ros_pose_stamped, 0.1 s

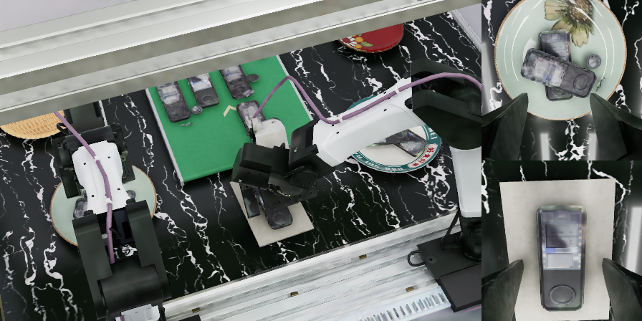R 214 6 25, 58 0 -82, 2 -100 1, 78. L 291 307 118, 56 1 -83, 0 -100 0, 64. Camera -522 323 1198, 57 -20 -80, -33 -94 0
right_pose: {position: {x: 0.2138, y: 0.0058, z: 0.0254}, orientation: {x: 0.953, y: 0.011, z: 0.304, w: 0.003}}
right_gripper: {position: 0.0778}
left_pose: {position: {x: 0.2909, y: 0.3072, z: 0.1184}, orientation: {x: -0.957, y: -0.002, z: -0.291, w: 0.003}}
left_gripper: {position: 0.0640}

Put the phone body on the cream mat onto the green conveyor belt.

right_pose: {position: {x: 0.2139, y: 0.0058, z: 0.0254}, orientation: {x: 0.953, y: 0.011, z: 0.303, w: 0.004}}
right_gripper: {position: 0.0379}
left_gripper: {position: 0.0644}
